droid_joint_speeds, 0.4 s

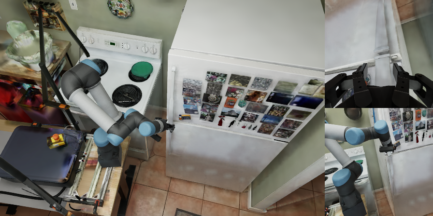R joints -222 -116 133 -107 -45 90, 419 36 259, 47 53 -71, -74 67 0, 48. Camera 326 -713 1481, 4 58 -81, 100 -6 0

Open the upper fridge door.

[0.04, 0.01, 0.00, -0.05, -0.01, 0.06, 0.59]
